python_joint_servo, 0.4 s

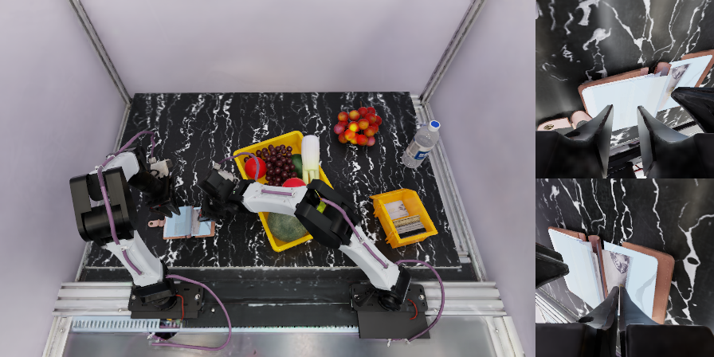R joints 62 137 102 -16 -3 67, 242 233 19, 25 58 -78, 1 -80 -59, 0. L joints 15 103 61 -52 20 10, 254 321 31, 2 -35 -94, 9 -93 35, 24. Camera -172 14 963, 50 1 -86, 0 -100 -1
right.servo_j([1.081, 2.386, 1.776, -0.286, -0.056, 1.164])
right.gripper.move(0.000)
left.servo_j([0.257, 1.795, 1.061, -0.913, 0.354, 0.179])
left.gripper.move(0.024)

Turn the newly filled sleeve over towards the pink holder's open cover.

right.servo_j([1.082, 2.402, 1.781, -0.304, -0.051, 1.164])
left.servo_j([0.277, 1.791, 1.099, -0.948, 0.348, 0.210])
left.gripper.move(0.025)
